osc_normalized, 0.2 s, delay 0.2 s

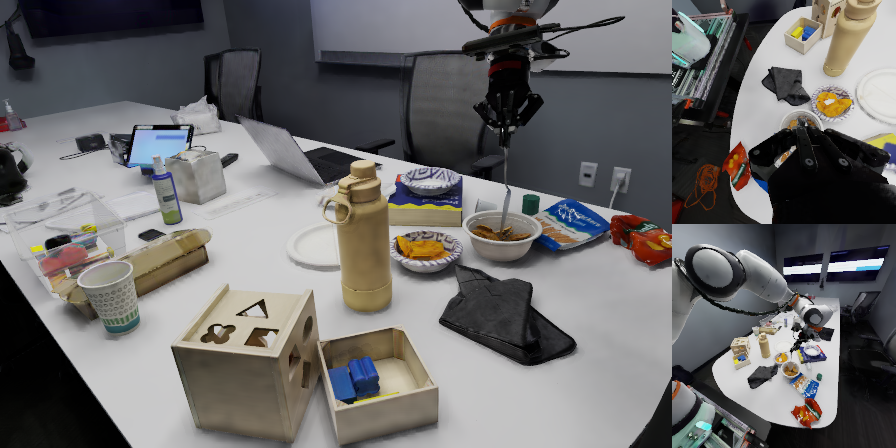R 499 -248 236, -27 53 -80, 96 19 -20, 4. Camera 99 554 491, 68 -60 -43, -69 -72 -9

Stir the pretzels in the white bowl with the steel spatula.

[0.000, 0.000, 0.000, 0.000, 0.000, 0.000, 1.00]
